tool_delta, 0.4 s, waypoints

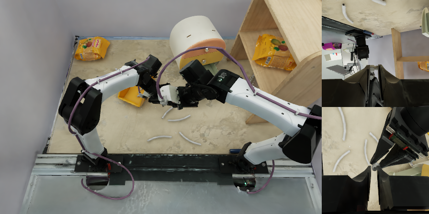R 68 688 370, -55 82 15, -15 -27 95, 12. L 59 725 389, 68 70 -24, 43 -10 90, 18. Camera 879, -1 89 46, 100 1 0

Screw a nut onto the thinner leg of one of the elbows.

R497505499461493583488 L496500498499498501482
